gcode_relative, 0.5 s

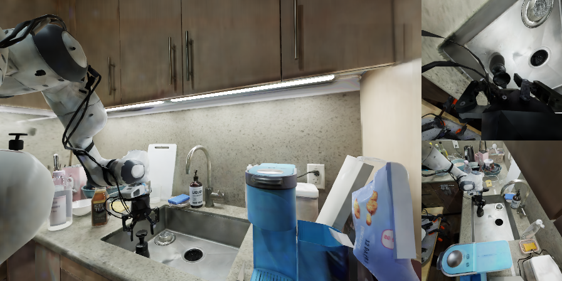R 523 227 0, -5 -9 -99, 80 -60 2, 72. Camera 7 -300 388, 92 39 -1, 39 -92 -2

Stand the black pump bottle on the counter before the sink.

G91 G1 X-0.3 Y-0.2 Z-0.1 A0.0 B0.2 C0.0 S72.0
